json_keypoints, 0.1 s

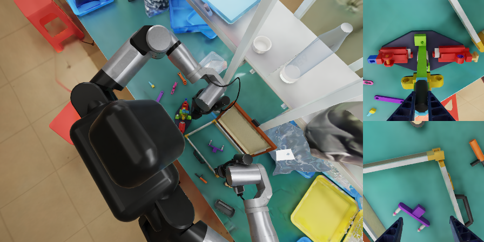R 271 -254 155, 0 0 -100, -96 29 0, 54. L 309 69 172, -13 12 -98, -71 -71 0, 16. Camera 118 -109 1044, 13 19 -97, 81 -58 0
{"right": {"points": [271.1, -254.4, 275.0, 306.3, -265.2, 154.9, 235.4, -243.4, 155.0]}, "left": {"points": [324.4, 54.3, 289.9, 296.7, 56.3, 171.8, 322.0, 81.8, 171.7]}}

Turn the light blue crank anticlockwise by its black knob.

{"right": {"points": [270.7, -254.1, 274.9, 306.0, -265.0, 154.8, 235.1, -243.3, 154.9]}, "left": {"points": [334.8, 72.0, 288.8, 308.1, 75.4, 170.7, 331.1, 98.8, 170.7]}}
